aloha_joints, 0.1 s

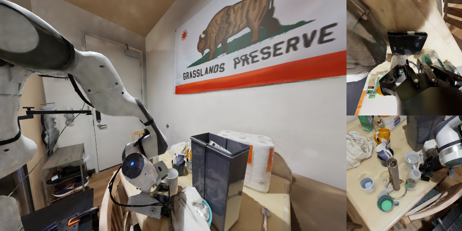R joints -23 17 14 -143 101 157 -146, 484 -36 69, 46 36 -81, -61 79 1, 33. Camera 250 -452 530, 62 78 -12, 78 -62 0
[-0.397, 0.293, 0.242, -2.497, 1.770, 2.747, -2.549, 0.38]

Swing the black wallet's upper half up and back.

[-0.406, 0.298, 0.246, -2.493, 1.772, 2.742, -2.557, 0.38]
